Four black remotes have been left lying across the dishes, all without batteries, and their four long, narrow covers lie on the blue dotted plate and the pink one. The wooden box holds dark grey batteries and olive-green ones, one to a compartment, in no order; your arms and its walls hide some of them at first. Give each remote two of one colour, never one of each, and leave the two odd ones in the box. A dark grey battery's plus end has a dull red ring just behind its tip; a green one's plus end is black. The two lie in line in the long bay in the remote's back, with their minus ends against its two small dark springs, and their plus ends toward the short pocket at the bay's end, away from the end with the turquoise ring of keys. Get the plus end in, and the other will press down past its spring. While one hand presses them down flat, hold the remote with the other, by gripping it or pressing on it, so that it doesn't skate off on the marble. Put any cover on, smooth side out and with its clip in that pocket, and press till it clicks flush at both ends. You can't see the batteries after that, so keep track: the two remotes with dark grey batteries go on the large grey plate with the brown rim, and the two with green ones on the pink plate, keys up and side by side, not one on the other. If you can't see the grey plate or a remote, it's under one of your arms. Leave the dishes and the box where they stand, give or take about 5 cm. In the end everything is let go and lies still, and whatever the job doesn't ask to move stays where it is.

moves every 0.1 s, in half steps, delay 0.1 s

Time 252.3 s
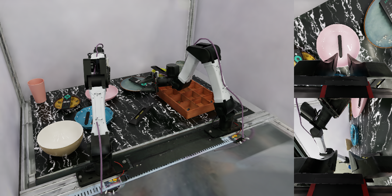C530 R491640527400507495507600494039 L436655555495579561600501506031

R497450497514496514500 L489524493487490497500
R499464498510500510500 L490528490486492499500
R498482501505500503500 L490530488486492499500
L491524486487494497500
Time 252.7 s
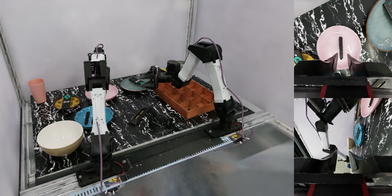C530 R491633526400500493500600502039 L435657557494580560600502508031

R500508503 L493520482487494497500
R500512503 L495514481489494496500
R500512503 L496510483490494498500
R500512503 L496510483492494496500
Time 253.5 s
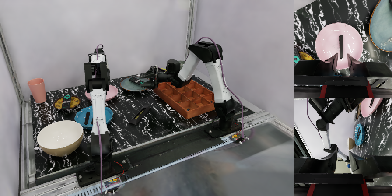C530 R491633526400501493501600500039 L435659555493582556599502510031

R500504500 L496504495
hold
hold
hold
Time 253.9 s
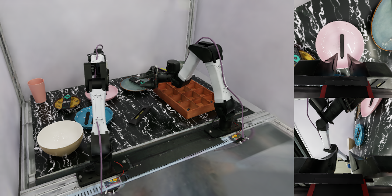C530 R491633526400501493501600501039 L434659555493583556599502511031

hold
L496516501500498500500
L488532502
L490532500
L491536502
L493532508
L499526511
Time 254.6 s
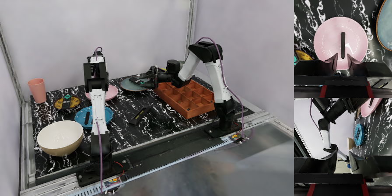C530 R491633526400501493501600501039 L433664553493584553599502511031

L499524511
L499522511
L499522511
L499520511
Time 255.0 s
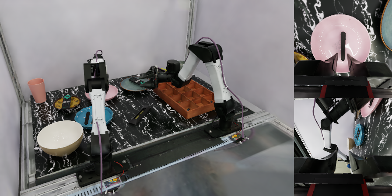C530 R491633526400501493501600501039 L433668553493584554599502511031

L499520511
L499522506
L500524503500500500500
L500518503
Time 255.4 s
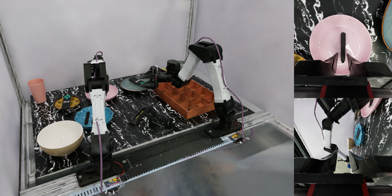C530 R491633526400501493501600501039 L433670554492584554599502511031

L499508506
L499506506
L499506506
L499506506
L499506506
L499506506
L500506503
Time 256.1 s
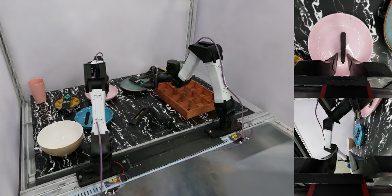C530 R491633526400501493501600501039 L433670554492583555599502512031

L501506502
L502506499
L502506499
L500506497
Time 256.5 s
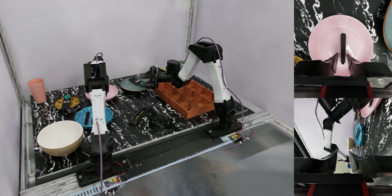C530 R491633527400501493501600501039 L433670555492583555599502512031

L502506496
L500504497
L500502500
L500502500499500498476
L500502497499500498476
L502502493497500500484
L501502492497500500491
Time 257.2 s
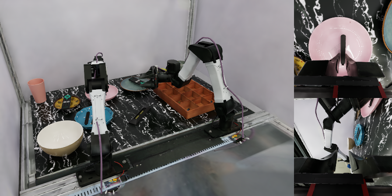C530 R491633527400501493501600501039 L433670556492582556599501512016

L501502492497500500491
L499502493497500500491
L501490494
L499474496
L499446498
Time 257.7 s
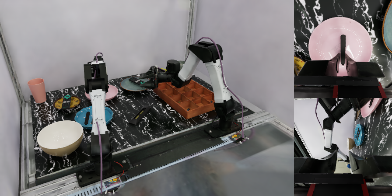C530 R491633527400501493501600501039 L433670556493583555599501512016

L498418501
L505396491504498489490
L513386474509496480490
L530402455511494466490
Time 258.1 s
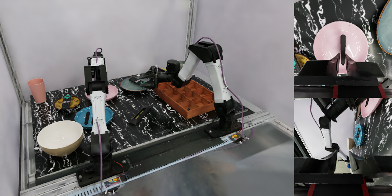C530 R491633527400501493501600501039 L433666553495586552599498513016

L545394451517492455490
L559376468531492449490
L566366490542492448490
L573374498547492447490
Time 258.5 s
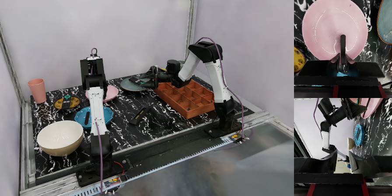C530 R491633527400501493501600501039 L438663542508586550596479520016

L572384500547492447490
L571390499546492445490
L568386499546492445490
L568382499547492447490
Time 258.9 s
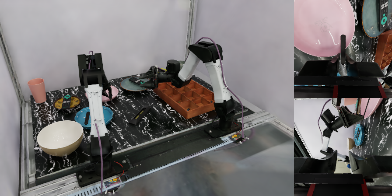C530 R491633527400501493501600501039 L448660536524578557585455525016

L568378499547492447490
L569376496547492447490
L569376496548492445490
L569378493547494447490
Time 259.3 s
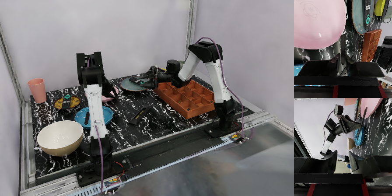C530 R491633527400501493501600501039 L458656529538564567566431529016

L569378490547494447490
L572378490548494448490
L571376486550494447490
L574376484550496447490
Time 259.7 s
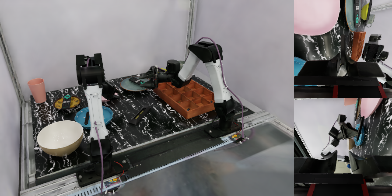C530 R491633527400501493501600501039 L464654524543551575547417529016

L577372484551498448490
L571372483551498451490
L563372485550498457490
L552376488548498464490
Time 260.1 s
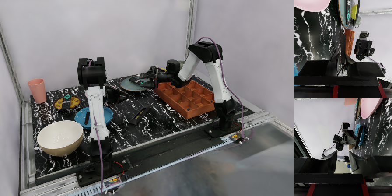C530 R491633527400501493501600501039 L473651519548533581524406524016

L536384497542500476490
L527394499540498480490
L523406497536498484490
L526418491531498485490
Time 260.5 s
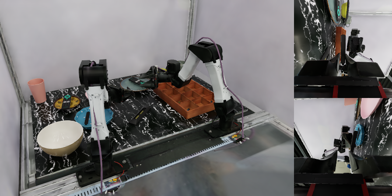C530 R491633527400501493501600501039 L477644518549520585512402516016

L528426490527500486490
L526430491528500487490
L524436491526498487490
L522440490526498487490
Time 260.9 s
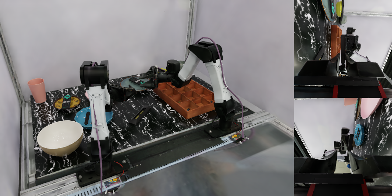C530 R491633527400501493501600501039 L480641517549513586504401512016

L518448493522500492490
L512454496520500496490
L507456499519500498490
L509458498518502500490
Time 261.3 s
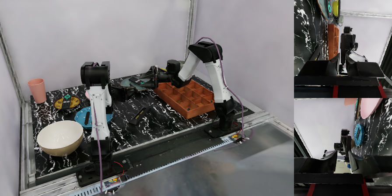C530 R491633527400501493501600501039 L481639516549509587500400510016

L509462498518502500490
L509464498517502502490
L509468498514502501490
L507476497510502500490
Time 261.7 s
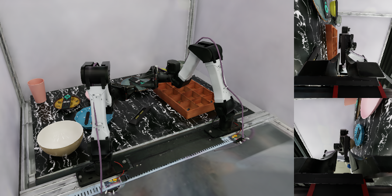C530 R491633527400501493501600501039 L482637516549505587500400505016

L504482499506500501490
L500486500
L500490500
L499490498
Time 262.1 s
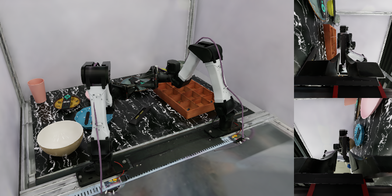C530 R491633527400501493501600501039 L482635516549503587500400503016

L499490498
L500494500
hold
L500508500
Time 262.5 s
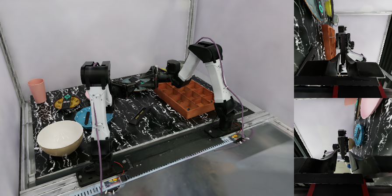C530 R491633527400501493501600501039 L482633516549501587501400501016

L500508500
L500508500
L500508500
L500506500
hold
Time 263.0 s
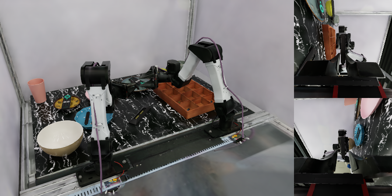C530 R491633527400501493501600501039 L482634516549503587500400503016

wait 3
R493500498
R485500494
R478500489
R473498486
